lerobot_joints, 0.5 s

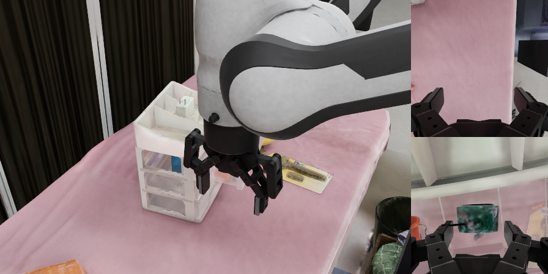R joints -1 5 23 -136 -3 141 -22, 469 -65 156, 0 0 -100, 2 -100 0, 62. L joints -1 -40 0 -153 -1 113 45, 332 245 309, -1 -1 -100, -100 1 1, 85. Camera 114 689 760, 42 -71 -57, -87 -50 -1
{"right_j1.pos": -1.3, "right_j2.pos": 4.9, "right_j3.pos": 22.7, "right_j4.pos": -135.9, "right_j5.pos": -3.3, "right_j6.pos": 140.7, "right_j7.pos": -22.2, "right_grip.pos": 73, "left_j1.pos": -0.6, "left_j2.pos": -39.8, "left_j3.pos": 0.5, "left_j4.pos": -153.4, "left_j5.pos": -0.6, "left_j6.pos": 113.1, "left_j7.pos": 45.2, "left_grip.pos": 100}

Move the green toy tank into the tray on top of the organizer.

{"right_j1.pos": -1.3, "right_j2.pos": 5.2, "right_j3.pos": 22.7, "right_j4.pos": -135.6, "right_j5.pos": -3.5, "right_j6.pos": 140.0, "right_j7.pos": -22.1, "right_grip.pos": 21, "left_j1.pos": -0.6, "left_j2.pos": -39.8, "left_j3.pos": 0.5, "left_j4.pos": -153.4, "left_j5.pos": -0.6, "left_j6.pos": 113.1, "left_j7.pos": 45.2, "left_grip.pos": 100}
